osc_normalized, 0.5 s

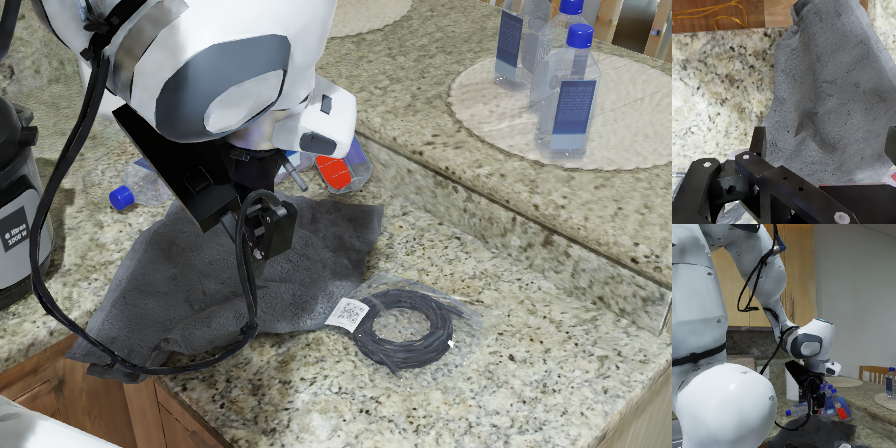R 406 178 208, 9 32 -94, 29 89 34, 85. Camera -97 -258 701, 69 42 -60, 52 -85 0

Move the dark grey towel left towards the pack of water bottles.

done
